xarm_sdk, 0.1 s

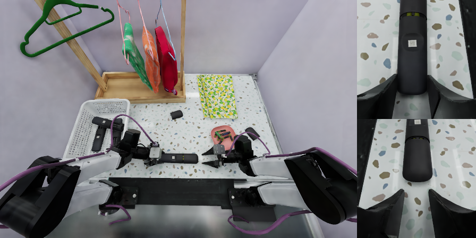R 166 -106 26, 2 96 -28, 100 -1 3, 36. L 171 108 21, -1 -89 -45, -100 0 1, 46. Camera 29 26 703, 47 0 -88, 1 -100 0
right.set_servo_cartesian([166.5, -105.7, 26.0, 174.1, -73.4, 94.9])
right.set_gripper_position(359)
left.set_servo_cartesian([170.9, 108.1, 21.3, 179.2, -63.0, -89.5])
left.set_gripper_position(461)

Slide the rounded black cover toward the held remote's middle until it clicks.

right.set_servo_cartesian([168.9, -96.7, 23.1, 179.5, -72.7, 89.7])
right.set_gripper_position(362)
left.set_servo_cartesian([170.9, 108.1, 21.3, 179.2, -63.0, -89.6])
left.set_gripper_position(0)
